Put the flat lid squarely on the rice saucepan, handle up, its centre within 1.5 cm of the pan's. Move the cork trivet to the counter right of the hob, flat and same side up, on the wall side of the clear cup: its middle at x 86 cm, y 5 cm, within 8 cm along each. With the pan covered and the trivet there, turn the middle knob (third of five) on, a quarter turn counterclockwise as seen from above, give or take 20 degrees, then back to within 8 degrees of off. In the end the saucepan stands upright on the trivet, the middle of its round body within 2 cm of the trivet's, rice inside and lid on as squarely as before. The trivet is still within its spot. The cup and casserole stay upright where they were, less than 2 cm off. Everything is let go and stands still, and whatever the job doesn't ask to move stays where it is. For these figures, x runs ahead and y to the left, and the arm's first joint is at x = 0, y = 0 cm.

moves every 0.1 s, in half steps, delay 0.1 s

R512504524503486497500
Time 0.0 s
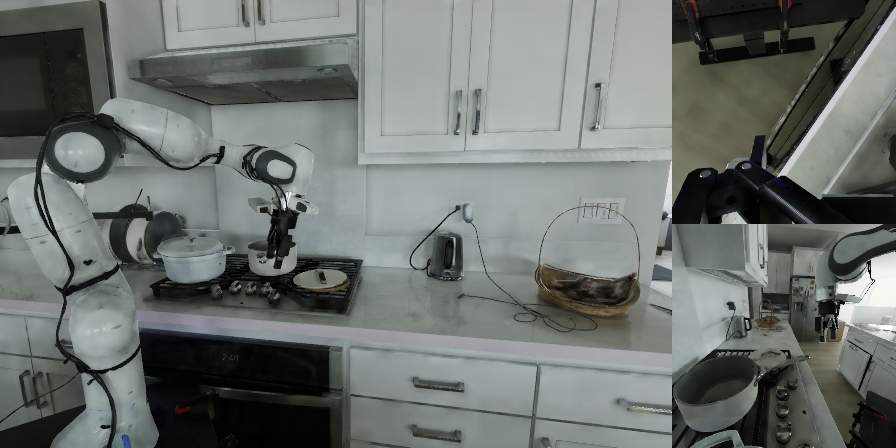C510 R448572479473596494461494592087e371494413

R526506545509472495500
R549512584514450492488
R570516614518434489488
R586518636519422487483
R594520645519416485492
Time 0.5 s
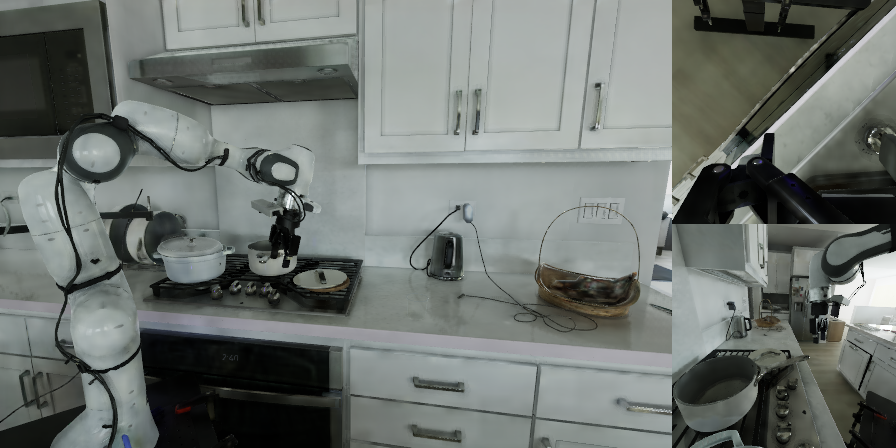C510 R452574490478597496440489579075e376495417

R601520647516412483485
R604520648514412484492
R604518648512410482489
R604516650512410482500
R601514647510414483500
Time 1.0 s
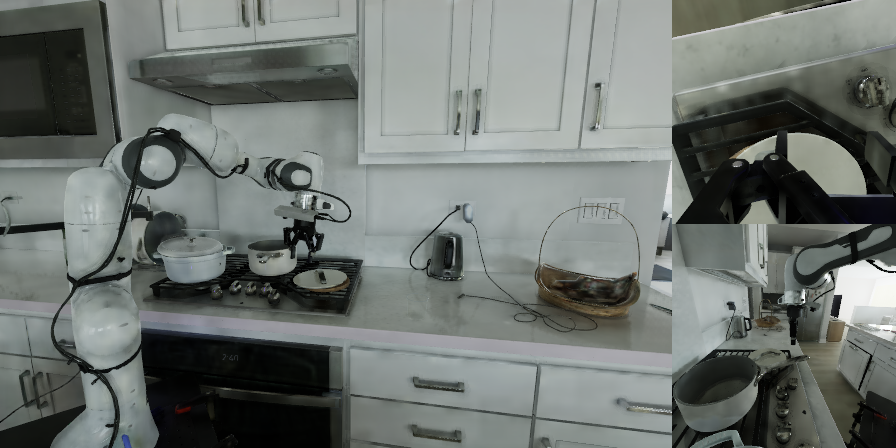C510 R467579516489599498407491534056e392499431

R598514642508418483500
R583510617504432484500
R569506595503446487500
R549500561502466491500
R535492536503480495500
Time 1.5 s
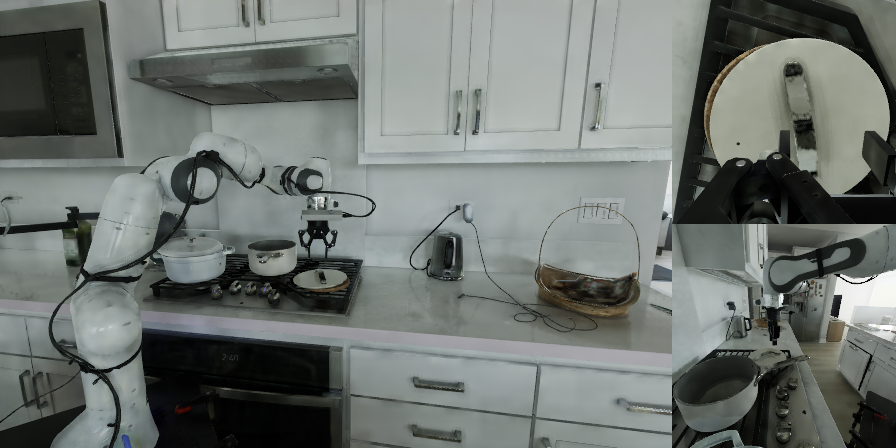C510 R479583536498600500400498491054e404508444

R524488519501490496500
R517486508501494496500
R512486505
R509490504
R507492502
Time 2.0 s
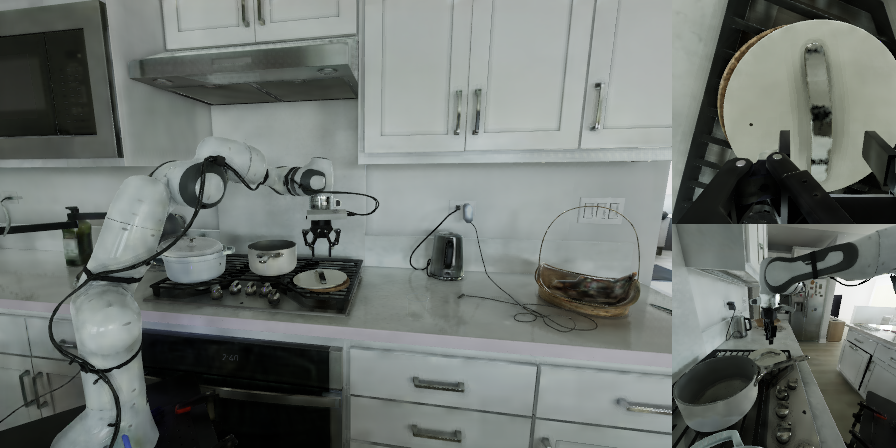C510 R482582539500600501401500485054e406510447

R504498501
hold
hold
hold
hold
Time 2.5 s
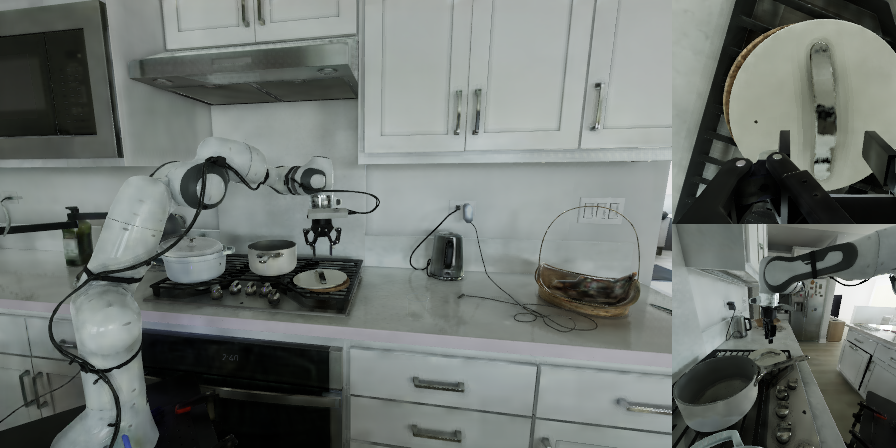C510 R483582540501600501401501484054e407511447

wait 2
R495518503500494500500
R490540509500486500500
R483566515500480500500
R482586519500476500500
R486588516502482499500
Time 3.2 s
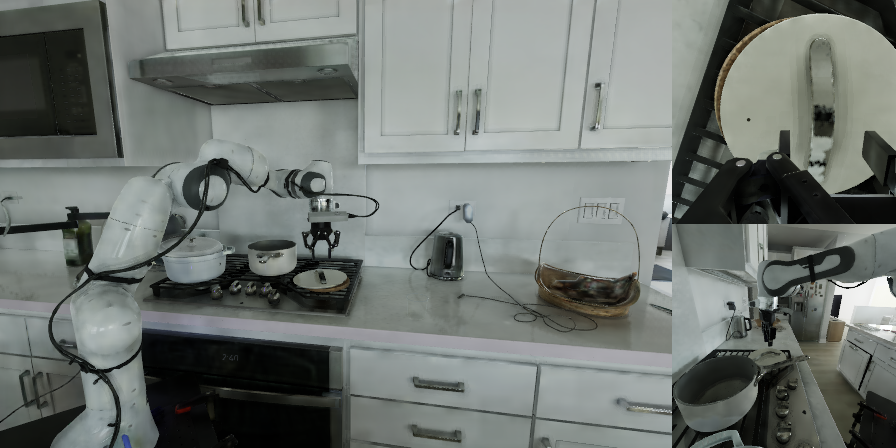C510 R482587541500600500403499478054e408512448

R490580511501488498500
R497564503503492497500
R498552501503496497500
R499532498503498497460
R499518496503500497460
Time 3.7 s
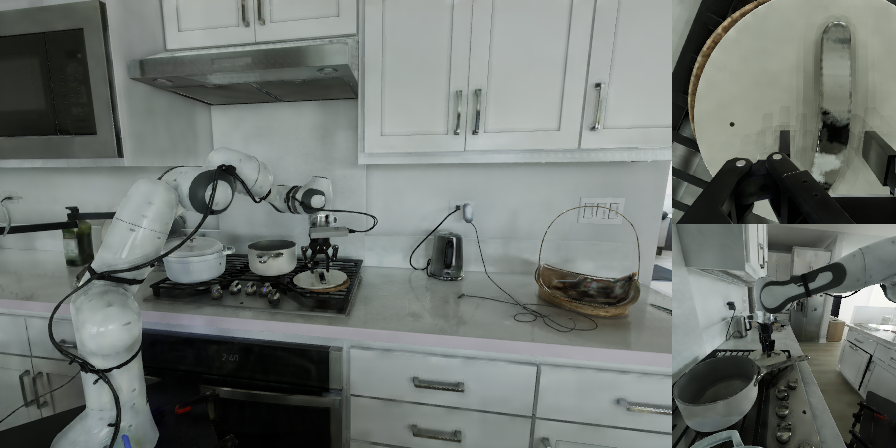C510 R480600543499600499404498471053e409514450

R499508496503500497460
R501504496503500497460
R501504496503500497467
R501504496503500497475
R501504496503500497478
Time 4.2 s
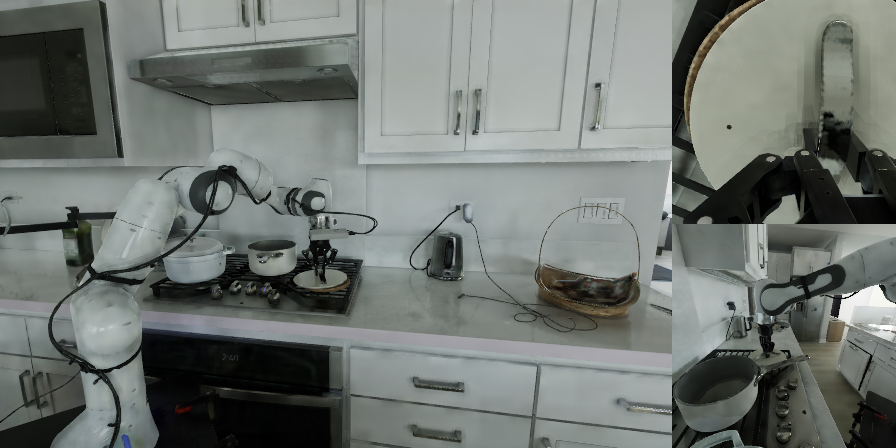C510 R480601543499600499405498470022e409514450

R501504496503500497478
R499504496501500498478
R499504496
R499504496
R498502494
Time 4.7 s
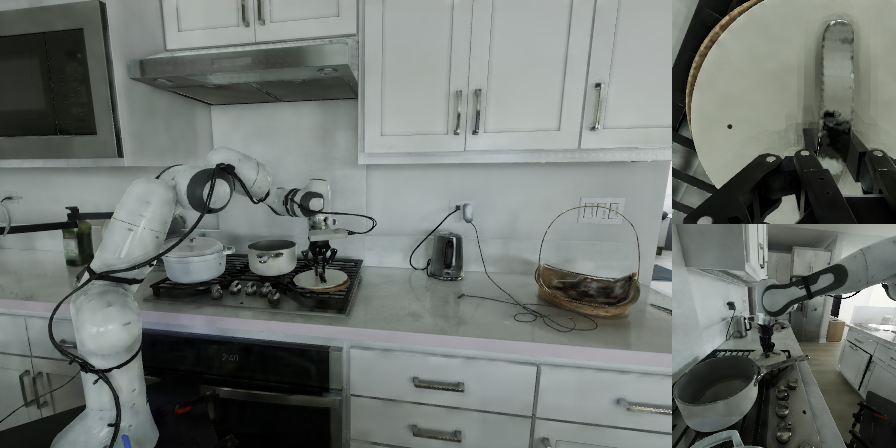C510 R480601544500600501405501470022e409513449

R498502494
R499478496
R499454496
R488412503
R481370513
R467332532
R453310550
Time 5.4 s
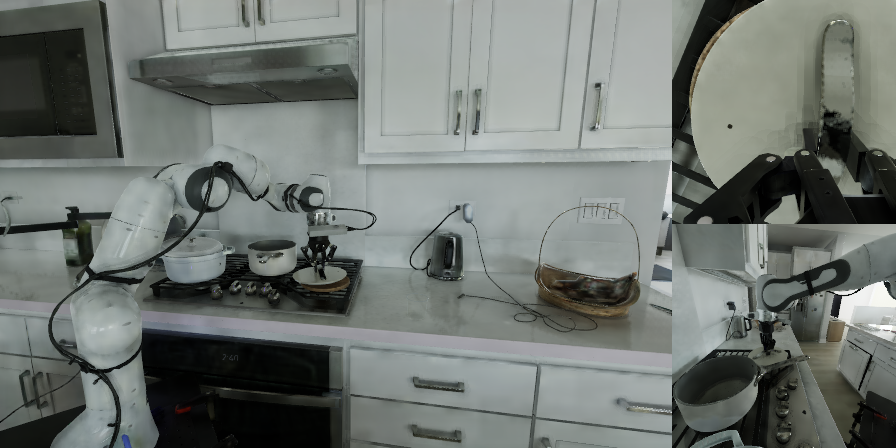C510 R479595543500600500405500470022e407512449

R428326573
R410350588
R390396600
R380430609
R376464610
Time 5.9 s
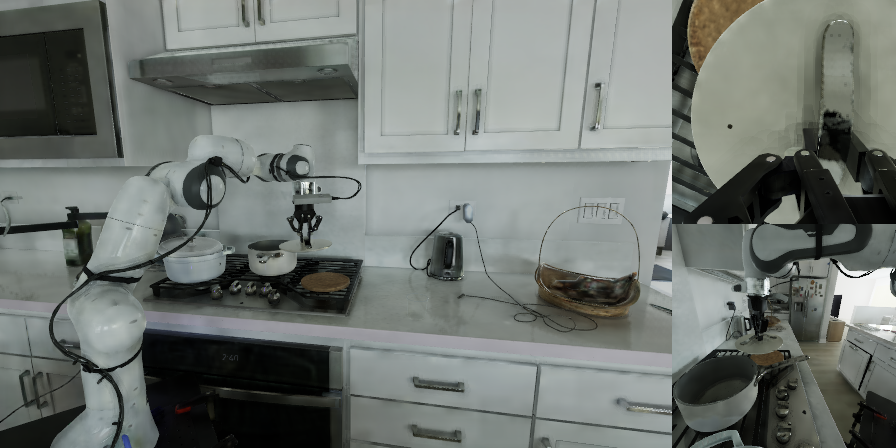C510 R464570554501600500405501468022e403512452

R376482610501506502490
R388492600501506502490
R400494589500506500490
R415492577500506500490
R423490568500506500490
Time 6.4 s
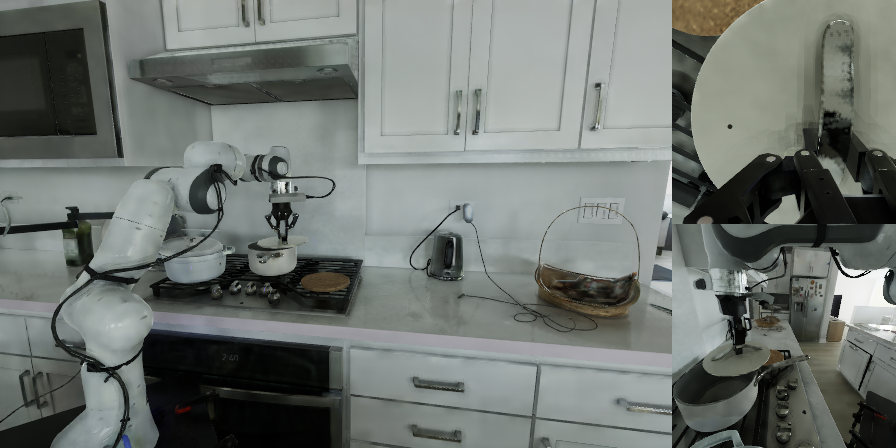C510 R441572572501600500405501468022e398515460

R434488557501508502490
R445486550501508502490
R466480536501506502490
R483474523500506500490
R495470514500506500490
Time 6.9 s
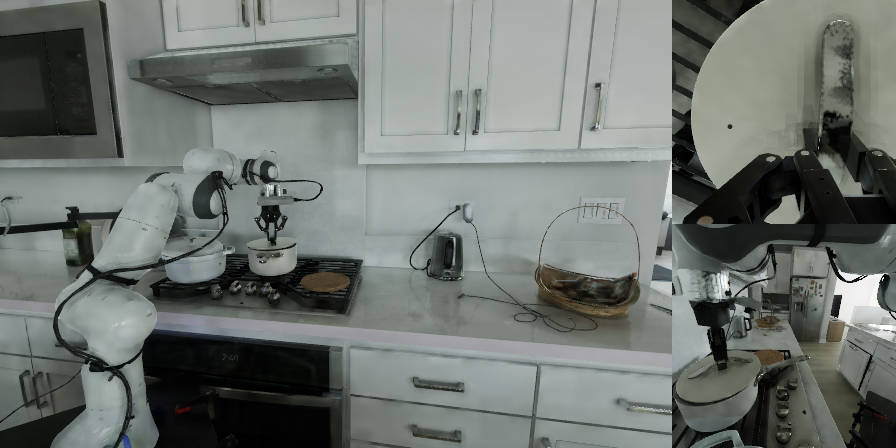C510 R429575580500600500405500468022e396519466

R499470511500506500490
R496470509501506502490
R496470509501506502490
R497470511
R500470515
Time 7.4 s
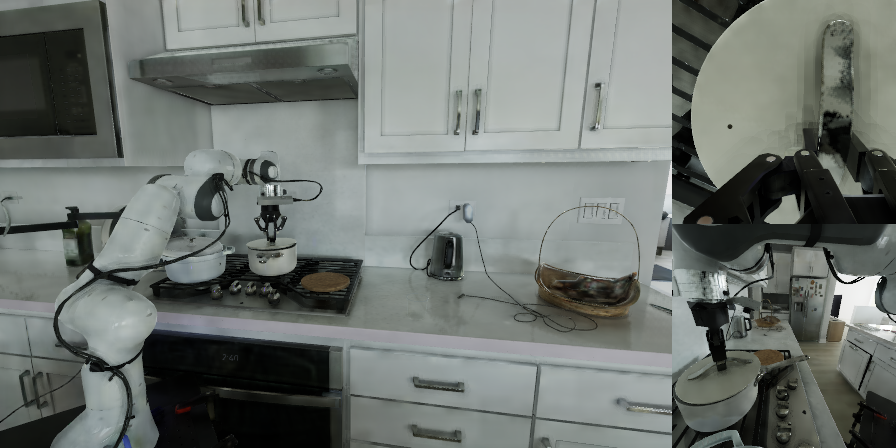C510 R429575580500600498405499469022e396520467

R502470514506502498490
R505474509
R503480505
R502490501
hold
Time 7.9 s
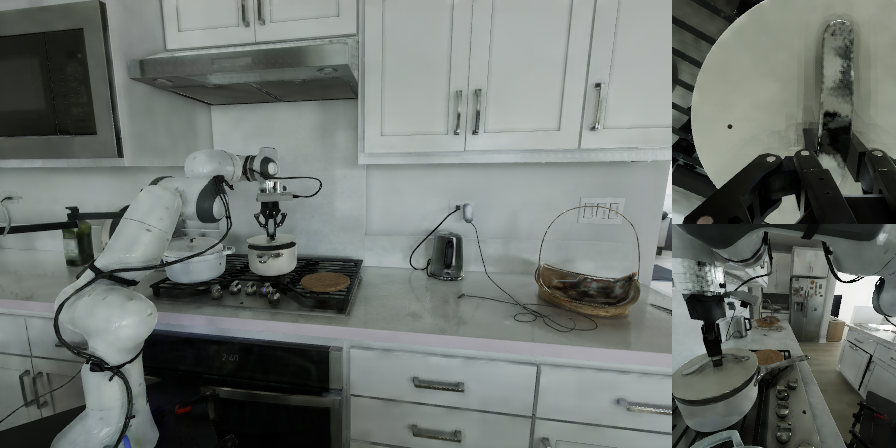C510 R429571581500600500404500470022e396522468

hold
R499504498
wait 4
R502516499
R503532503
R503540503
R505542505
R505530503
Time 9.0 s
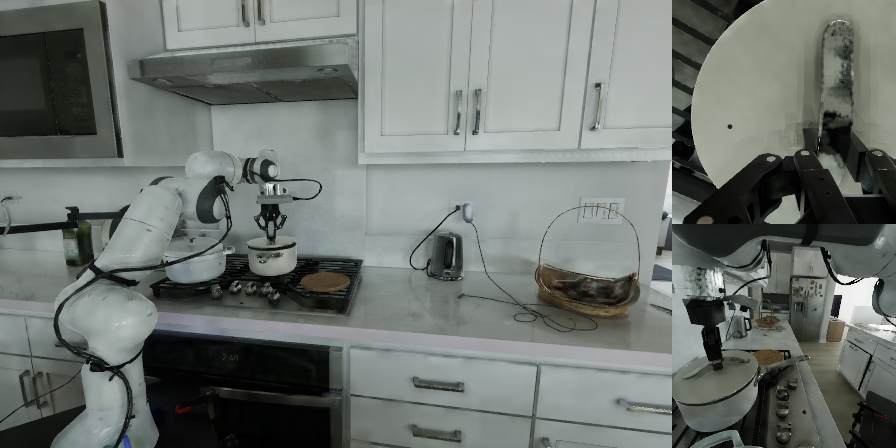C510 R428574582500600499405500470022e396522468

R506516500
R506512498502502499523
R506512498502502499523
R506512498502502499523
R505512497502502499516
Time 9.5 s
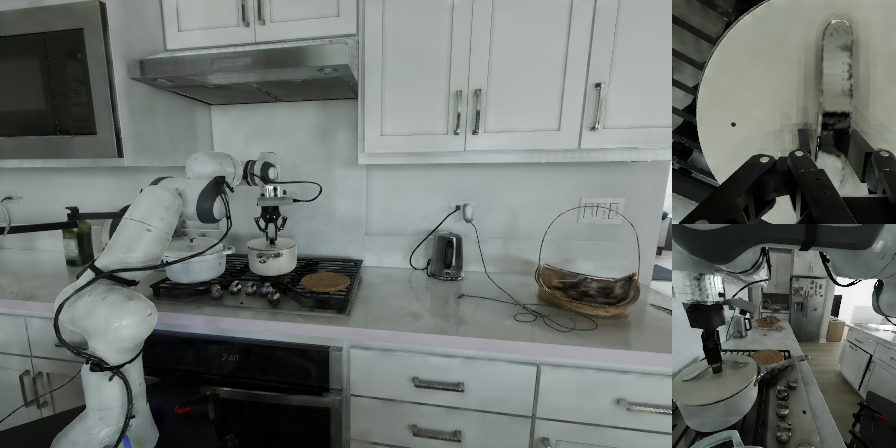C510 R429576582500600500405500470033e396522468

R503512495500502500507
R500506494
R498502494
R497498497
R498496499
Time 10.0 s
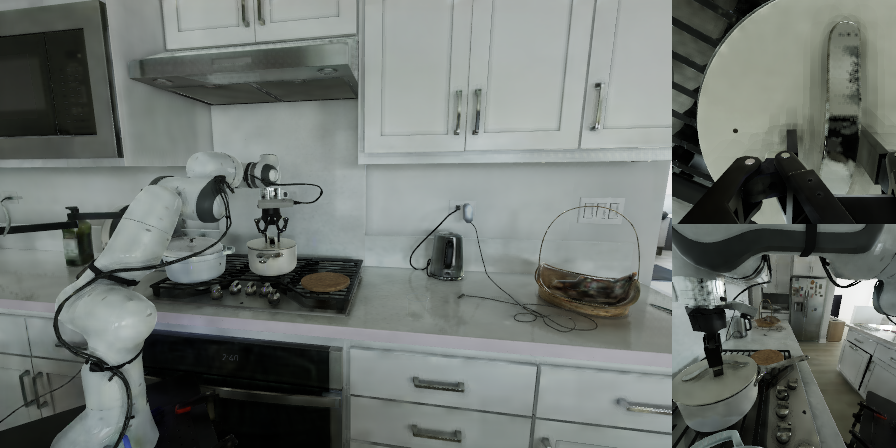C510 R429578582500600500404500471045e396521468

hold
hold
hold
R501478502
R502452501
R529432499504522501500
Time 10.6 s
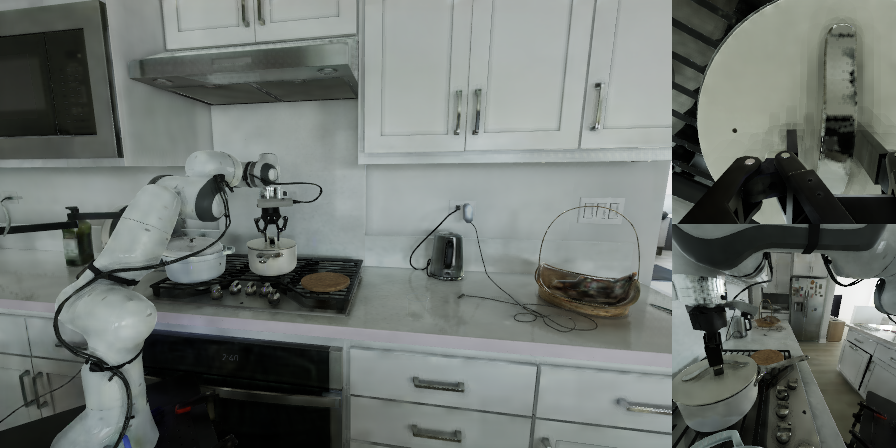C510 R429576582501600501404501471045e396521467

R552422494506542500500
R577432492509562502488
R588444489509574504488
R590466488512582507484
R586482489513584509493
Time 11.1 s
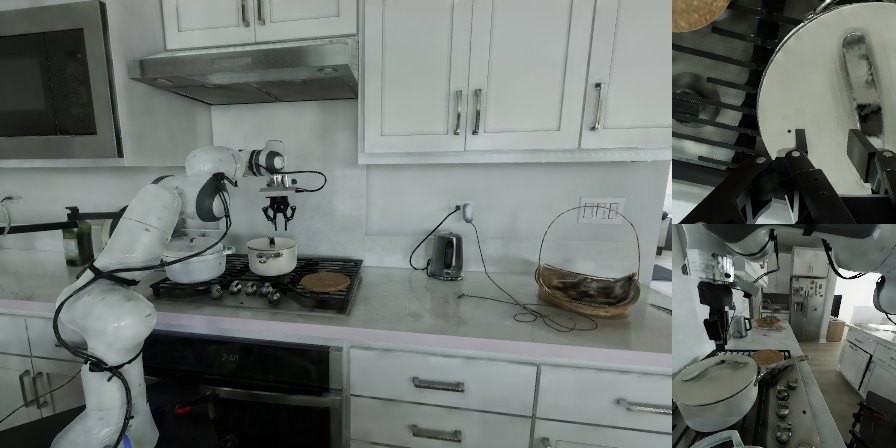C510 R441564580503600506400503503032e398521466

R581500493515586509487
R577512494515586510493
R572528491515584510488
R569540486516584512493
R567554480516584514488
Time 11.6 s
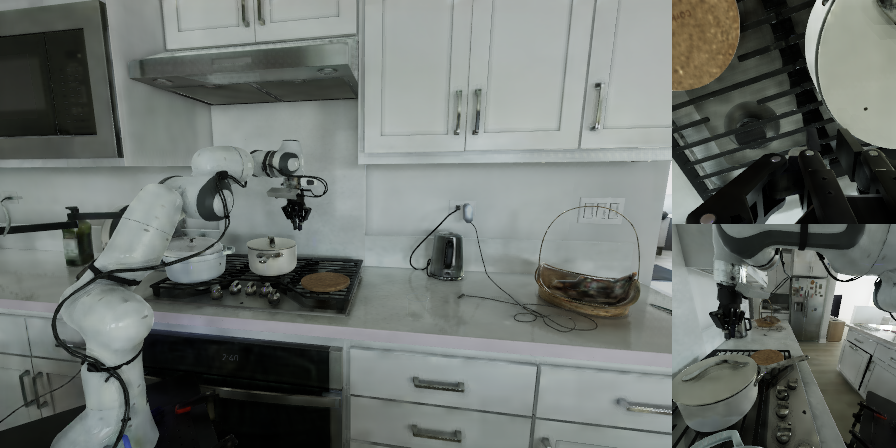C510 R458565578504599515417495556014e403520463

R564562477516586514493
R564574475517584516490
R562582475517584518495
R564592475518584520500
R566600474518582522500
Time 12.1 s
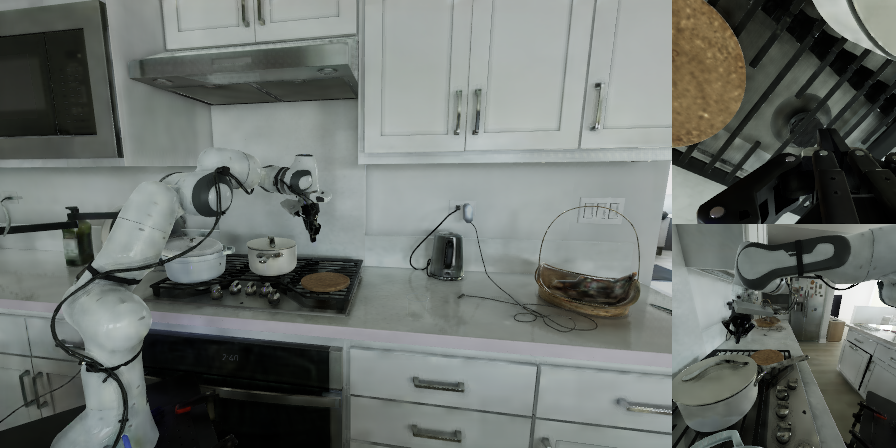C510 R474578576506597524460480590000e405517459

R566602476516578523500
R565600481516574523500
R553582490513560519500
R542566501512546515500
R523542510509528510500
